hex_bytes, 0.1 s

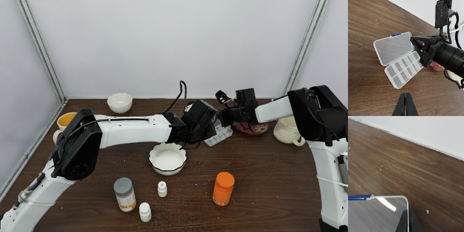R 195 610 747, -46 57 68, 83 0 56, 1. L 115 545 586, 40 59 70, 85 -52 -5, 0. Camera 648, 0 63 78, 100 0 0

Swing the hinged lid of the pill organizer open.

8008008008057F7807FFF800800800800800800FFF
